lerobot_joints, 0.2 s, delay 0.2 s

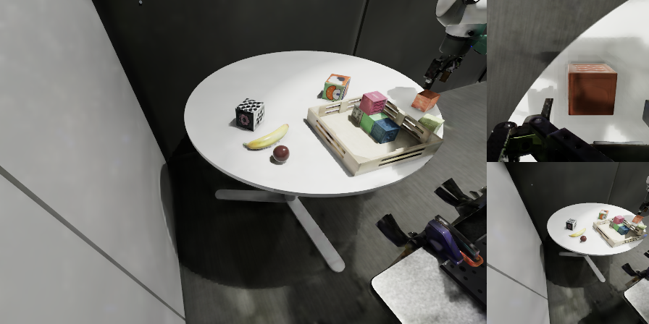R joints -26 41 -8 -97 8 135 -41, 559 -372 89, -1 1 -100, -6 100 1, 86. Camera 146 532 534, 65 -26 -71, -43 -90 -7
{"j1.pos": -26.2, "j2.pos": 40.6, "j3.pos": -8.2, "j4.pos": -96.7, "j5.pos": 8.1, "j6.pos": 135.1, "j7.pos": -40.8, "grip.pos": 99}

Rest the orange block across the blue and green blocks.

{"j1.pos": -26.7, "j2.pos": 46.6, "j3.pos": -7.4, "j4.pos": -95.5, "j5.pos": 8.8, "j6.pos": 140.4, "j7.pos": -41.2, "grip.pos": 100}
